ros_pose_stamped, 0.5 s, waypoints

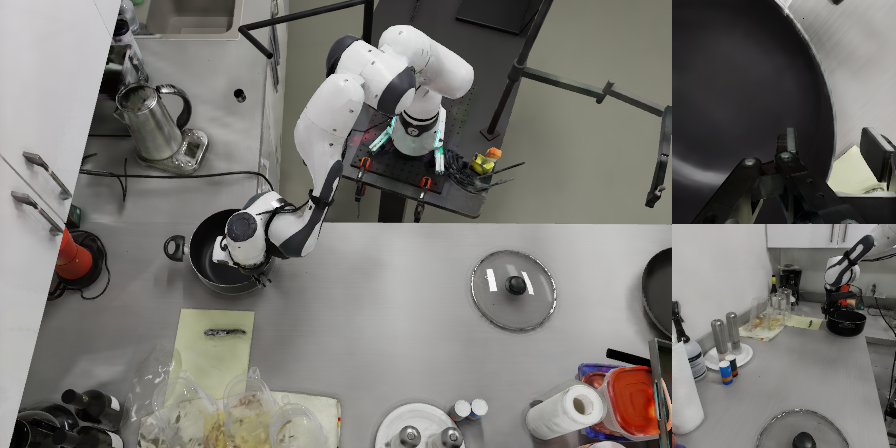R 630 -265 102, -4 -5 -100, 50 87 -6, 50. Camera 1078 138 1518, -43 -16 -89, -35 94 0
pose: {position: {x: 0.6303, y: -0.2650, z: 0.1021}, orientation: {x: -0.258, y: -0.966, z: 0.029, w: 0.011}}
gripper: {position: 0.0497}

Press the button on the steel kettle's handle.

pose: {position: {x: 0.5971, y: -0.3232, z: 0.1903}, orientation: {x: -0.372, y: -0.927, z: 0.031, w: -0.026}}
gripper: {position: 0.0003}
